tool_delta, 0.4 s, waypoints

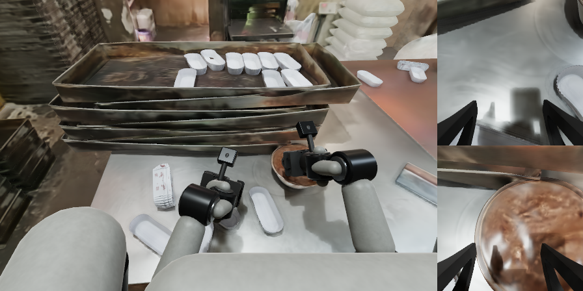R 224 495 425, -11 72 68, 99 2 14, 63. L 19 530 364, 24 71 66, 94 1 -35, 64. Base. Camera 606, -1 71 71, 100 1 0

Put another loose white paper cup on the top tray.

R491502499496500501501 L494505494501501499501 B500500501
